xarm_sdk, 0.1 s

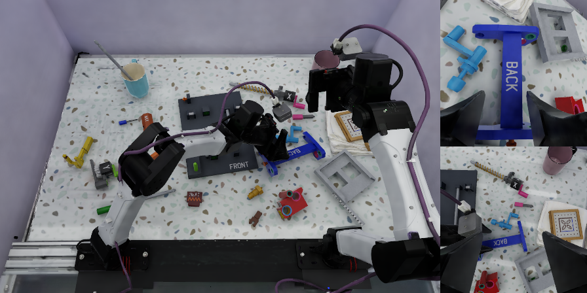R 343 -258 292, 82 15 -55, 19 -98 1, 86. L 310 -184 59, 15 -87 -47, -86 -35 38, 59. Camera -168 10 949, 48 0 -88, -1 -100 0
right.set_servo_cartesian([343.4, -258.2, 291.8, 179.1, -56.5, 11.6])
right.set_gripper_position(850)
left.set_servo_cartesian([310.1, -183.9, 59.3, 141.2, -52.7, -35.1])
left.set_gripper_position(579)

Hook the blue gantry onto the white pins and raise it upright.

right.set_servo_cartesian([343.4, -258.2, 291.8, 179.1, -56.6, 11.6])
left.set_servo_cartesian([308.3, -193.9, 62.6, 139.9, -53.2, -34.7])
left.set_gripper_position(574)
